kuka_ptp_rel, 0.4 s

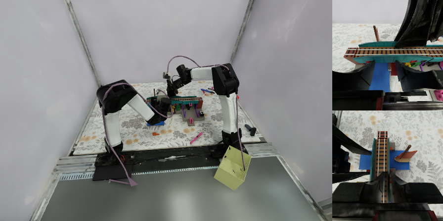R joints 24 119 92 -30 -52 -49, 388 9 123, -2 86 -51, 100 1 -1, 20. L joints -58 101 37 46 -56 -16, 324 47 102, 99 0 -17, 0 -100 0, 68. Camera -381 67 707, 73 -6 -69, -8 -100 0

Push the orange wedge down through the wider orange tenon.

R: PTP_REL {A1 -0.01, A2 -0.02, A3 -0.16, A4 0.16, A5 -0.02, A6 -0.03}
R: GRIP(20.9)
L: GRIP(69.0)
